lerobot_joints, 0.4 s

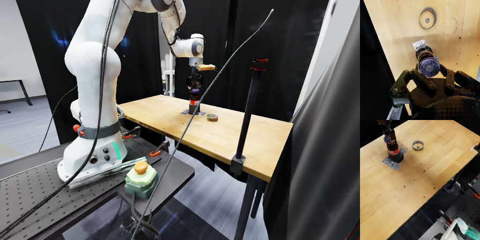R joints -2 29 13 -96 -7 126 -71, 664 117 161, -1 1 -100, -99 11 1, 67. Camera -164 -537 383, 66 64 -39, 69 -72 0
{"j1.pos": -1.6, "j2.pos": 29.4, "j3.pos": 13.3, "j4.pos": -96.1, "j5.pos": -7.2, "j6.pos": 126.3, "j7.pos": -70.8, "grip.pos": 80}

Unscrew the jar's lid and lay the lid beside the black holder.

{"j1.pos": 4.1, "j2.pos": 31.1, "j3.pos": 11.3, "j4.pos": -92.9, "j5.pos": -6.8, "j6.pos": 124.9, "j7.pos": -45.9, "grip.pos": 32}
